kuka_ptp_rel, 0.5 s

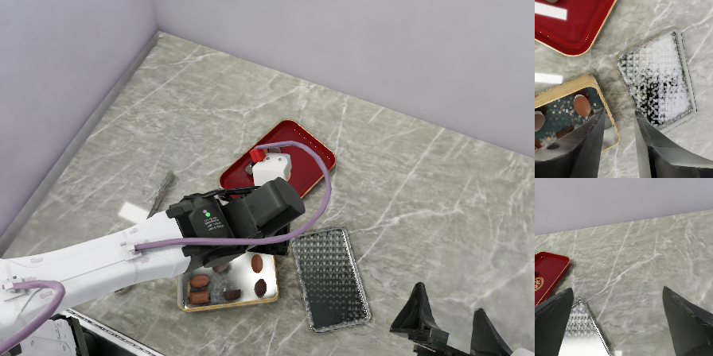R joints 25 48 21 26 23 11, 308 -219 232, 100 5 0, 5 -98 -18, 89. L joints -39 99 75 -37 -11 -52, 325 52 127, 50 -15 -85, 20 -94 28, 32. Camera 167 -7 773, 36 17 -92, 41 -91 -1

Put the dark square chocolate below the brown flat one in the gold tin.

L: PTP_REL {A1 14.56, A2 18.61, A3 23.60, A4 -5.06, A5 9.54, A6 38.94}
L: GRIP(36.0)
